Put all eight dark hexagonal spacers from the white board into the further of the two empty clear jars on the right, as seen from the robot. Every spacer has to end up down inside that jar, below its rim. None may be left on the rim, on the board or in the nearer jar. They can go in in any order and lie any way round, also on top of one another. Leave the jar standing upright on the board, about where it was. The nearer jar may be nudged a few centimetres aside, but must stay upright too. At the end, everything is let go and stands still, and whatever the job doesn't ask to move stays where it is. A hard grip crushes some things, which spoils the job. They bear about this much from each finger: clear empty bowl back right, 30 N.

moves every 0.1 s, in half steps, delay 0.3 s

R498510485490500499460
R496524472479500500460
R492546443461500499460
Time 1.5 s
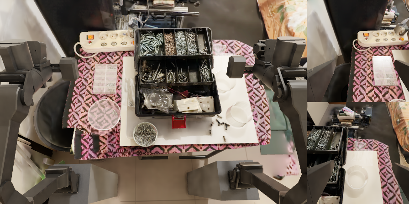C569 R574648344497565576600501503086 L422650345499564577600500501086

R490566422448500499473
R488582409436498498495
R488586409434498499500
R489580419438500498500
R490574430446500499500
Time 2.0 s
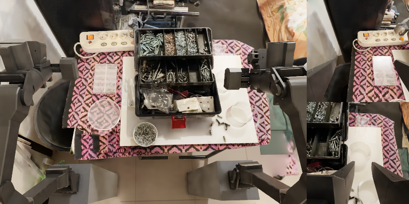C569 R573657333498584554600501503024 L422650345499564577600500501086

R491562445457500498500
R492552456465500498500
R494536471475500499500
R497524480484500499500
R498510491494500500500
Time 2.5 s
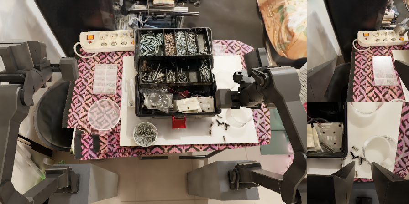C569 R570675317499599510600500503023 L422650345499564577600500501086

R499504496
hold
hold
R509504505509526498500
R518510510517550499500
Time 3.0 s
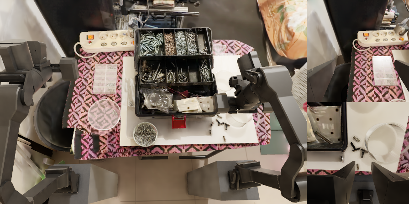C569 R570679314500600500600500503023 L422650345499564577600500501086

R527516514526574495500
R533520514529586492500
R537526515529592486500
R539532516526592483500
R539546516520580481500
R539556516518570482500
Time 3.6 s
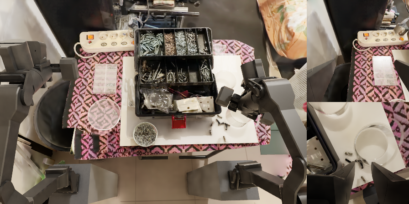C569 R576683316509598516587500451023 L422650345499564577600500501086

R533560514510546486500
R531556514504526493500
R535538517501510496500
R539524518
R539508518
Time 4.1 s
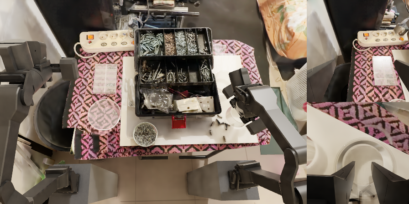C569 R585695320535592518546500411023 L422650345499564577600500501086

R535504517
R527500514
R521500513
R514500508
R509500505
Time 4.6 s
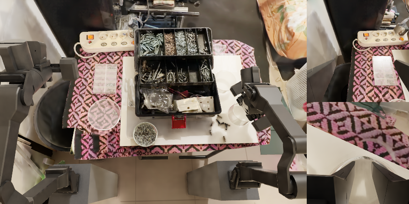C569 R594699324536592517543500410023 L422650345499564577600500501086

R505500504
hold
hold
hold
hold
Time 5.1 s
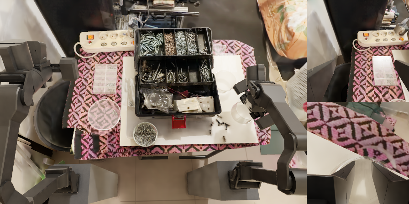C569 R596699325536592517544500410023 L422650345499564577600500501086

R491494495
R480490490
R469460485
R464436481
R453440463496466507491
R446460442490432512491
R444486435488414513500
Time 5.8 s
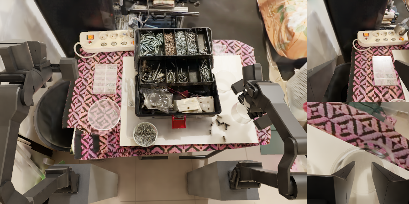C569 R592694324536592517544500410023 L422650345499564577600500501086

R447502434486414512500
R452516436483414509500
R452522438483412508500
R456528443484422504500
R463528449487432502500
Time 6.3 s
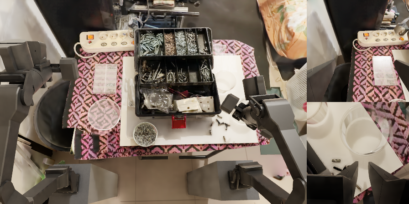C569 R579688309514596523587500450014 L422650345499564577600500501086

R473530458487446500500
R476530468492456500500
R485526481494472498500
R492522491498486499500
R499512498
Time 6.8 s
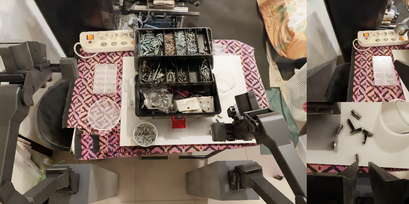C569 R570695297498599514600500508014 L422650345499564577600500501086

R498504499
hold
hold
hold
hold
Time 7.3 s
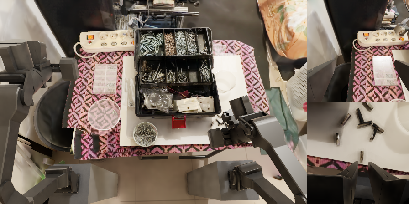C569 R568698295498599512598500517014 L422650345499564577600500501086

R499510502
R499520504
R499530504
R499534504
R499530504
R499524502
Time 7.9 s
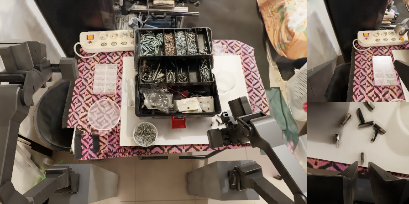C569 R568701295497599513598500518014 L422650345499564577600500501086

R499516502
R500512500
R500508500500500500486
R501504498500500500486
hold
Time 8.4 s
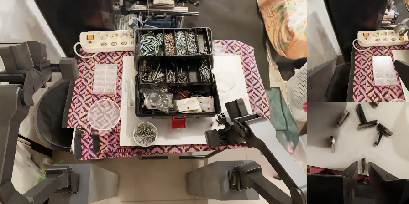C569 R568707296497599513598500518014 L422650345500564577600500501086

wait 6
R503484503500498500497
R505466506500494500497
R509440540506480502497
R515426569512468503497
R518428601515456506497
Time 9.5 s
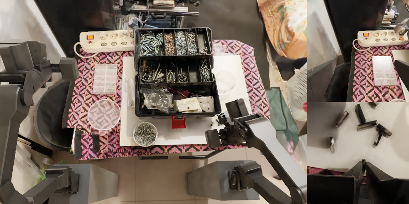C569 R568706296497599512598500518004 L422650345500564577600500501086

R516442615515448506497
R510460628515444506497
R506470633515442506497
R500488632512444508497
R497500630510446507497
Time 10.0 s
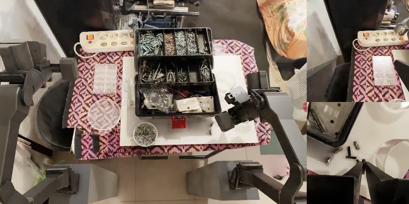C569 R572691316487597518587502550004 L422650345500564577600500501086

R491520614508454507497
R492532598507462506497
R492542569505474506497
R495544546503482503497
R497538524502492501497
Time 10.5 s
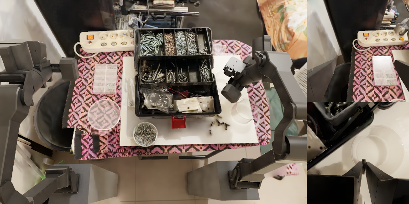C569 R572692346472595517556502583004 L422650345500564577600500501086

R498526512
R500512506502498501514
R501504502500500500511
R499500502500500500510
R499498502
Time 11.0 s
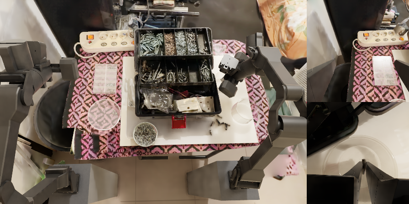C569 R571701354468594515547502588004 L422650345500564577600500501086

hold
hold
R499480498
R500460494502504499500
R494434463501516498500
R492420435499526498500
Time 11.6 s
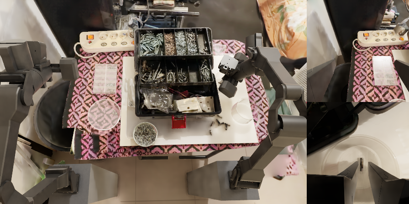C569 R571701354468594515547502588014 L422650345500564577600500501086

R485426402497538497500
R482440386497544497500
R474462376495550496500
R472478371495554496500
R467504371495556496500
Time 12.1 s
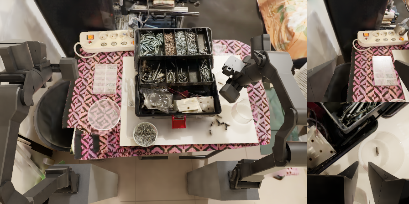C569 R568685339474595520564501577014 L422650345500564577600500501086

R464520375494556498500
R466544396494548498500
R468558417494542498500
R477564451496526499500
R484564476498518499500
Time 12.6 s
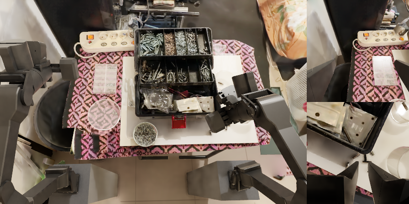C569 R560684308489596524591501540014 L422650345500564577600500501086

R491546495500506500500
R496532501
R499514504
R500506500
hold
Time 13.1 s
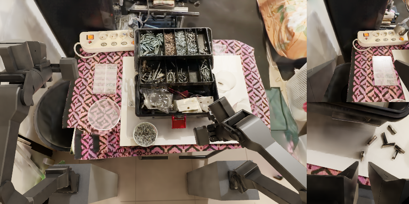C569 R555697299494597523597500523014 L422650345500564577600500501086

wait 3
R499510502
R498520506500502500500
R496528507
R497532510
R498528506
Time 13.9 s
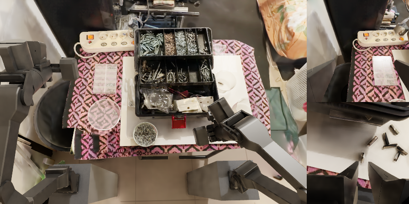C569 R555700300494597523597500524014 L422650345500564577600500501086

R498524506
R499516504
R499512504
R499504502500500500486
R500502500502500501486
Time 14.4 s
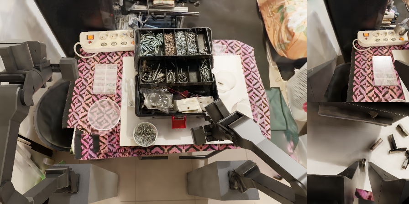C569 R555706301494597523597500523014 L422650345500564577600500501086

hold
hold
hold
hold
hold
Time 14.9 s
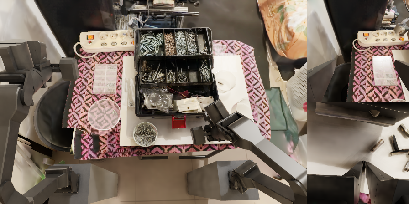C569 R555707302494597524597500523004 L422650345500564577600500501086

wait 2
R502478499
R503456497
R512412510502490501497
R522384517502480501497
R536382555508460502497
R546400585510446503497
R547444616510438503497
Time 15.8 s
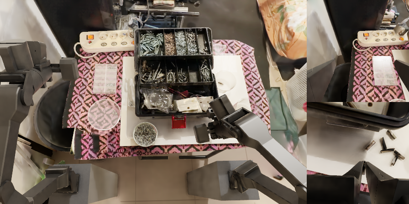C569 R556695302493597524596500526004 L422650345500564577600500501086

R538480630507438504497
R530520636505442504497
R524536637505446504497
R515556617503456503497
R511564603504464501497
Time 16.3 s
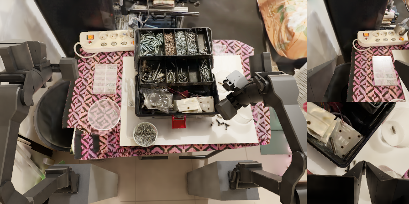C569 R567680327478595522574501567004 L422650345500564577600500501086

R506564573504476501497
R504562549502484501497
R501546525502492501497
R500534513
R499516504500498500514
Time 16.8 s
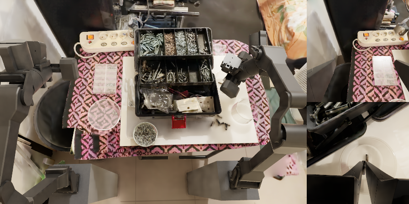C569 R570695351469594516549501587004 L422650345500564577600500501086

R499506502500498500513
R501500502500500500512
hold
hold
hold
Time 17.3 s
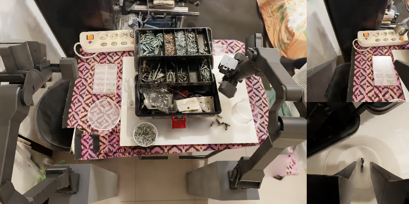C569 R571701353469594516547501588018 L422650345500564577600500501086

hold
hold
hold
hold
hold
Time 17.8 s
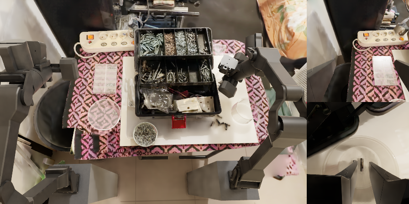C569 R571701353469594516547501588016 L422650345500564577600500501086

R501482496500502500500
R501466490500504500500
R507446456497526497500
R512436424493544494500
R515450394492564493500
R514470377490572493500
R506496366486576492500
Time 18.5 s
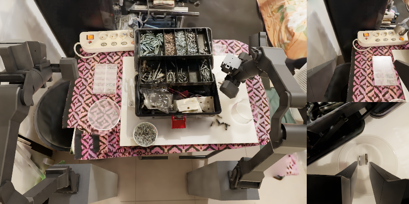C569 R571693348472594518557502582016 L422650345500564577600500501086

R504508368483576493500
R497522384485568494500
R492530400487560496500
R490538428490546499500
R491542447492534500500
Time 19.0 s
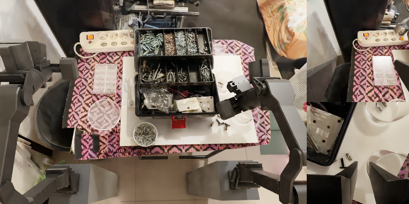C569 R573689319492598518594502534016 L422650345500564577600500501086

R493534473494518498500
R497526489498508499500
R498514499
R499506498
hold
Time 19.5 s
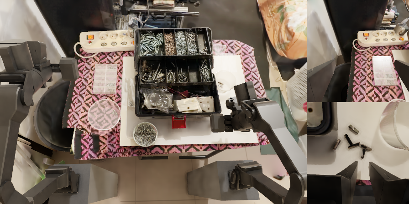C569 R571697305499599512600501503016 L422650345500564577600500501086

hold
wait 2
R501510502500506500500
R501520502500512500500
R501530504500512500500
R500534506500508500500
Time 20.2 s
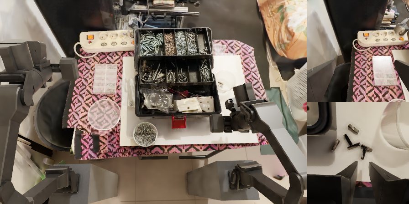C569 R571699305499599513600501502016 L422650345500564577600500501086

R501530504
R501526502
R499518502
R499512502
R500506500498500499484
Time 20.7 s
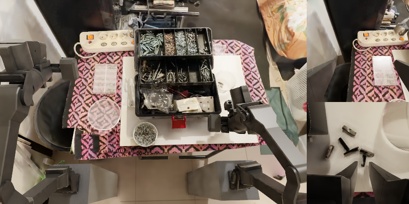C569 R571705306500599513600501495016 L422650345500564577600500501086

R501502498498500499484
hold
hold
hold
hold
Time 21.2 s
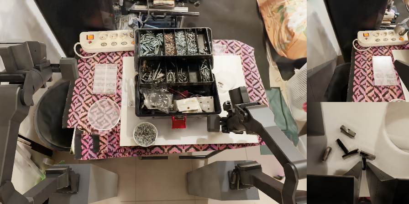C569 R571707306500599512600501495004 L422650345500564577600500501086

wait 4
R502482501500504500497
R501460502500506500497
R506430521495532503497
R511410539490558505497
R515418563487578509497
R513436575486586511497
R511458589488590511497
